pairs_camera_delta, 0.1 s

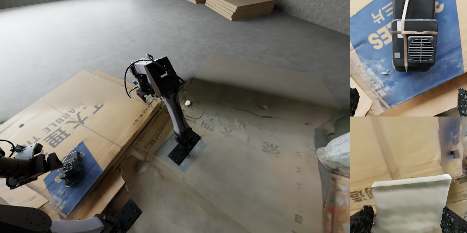R -179 -121 848, 3 55 83, 70 -61 37, 63. L -514 221 508, -5 46 89, 87 -42 27, 94. Camera 795, 0 -55 -83

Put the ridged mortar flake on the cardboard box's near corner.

R: position x=-25 y=+6 z=-3 rotation rx=-1.3 ry=-3.3 rz=-2.3 grip=-40 | L: position x=+0 y=+0 z=+0
